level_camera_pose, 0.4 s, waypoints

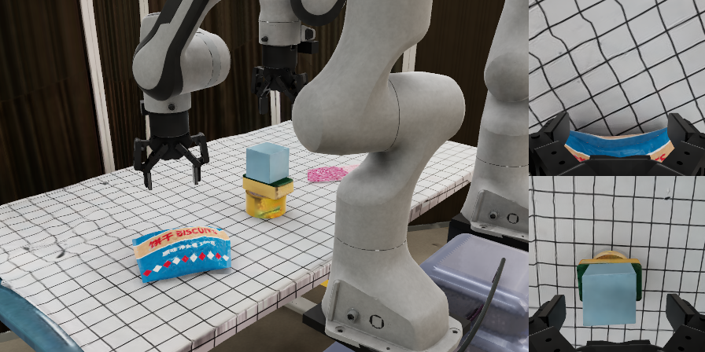R 33 325 1226, 0 100 0, 75 0 -67, 85. L -183 424 1061, 0 100 0, 95 0 30, 85. Camera 549, 0 36 93, 100 0 0
R508581556500600500575500433085 L454606515500600500595500530085

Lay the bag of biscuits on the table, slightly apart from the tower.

R510580558500600500575500434085 L454603515500600500595500531085
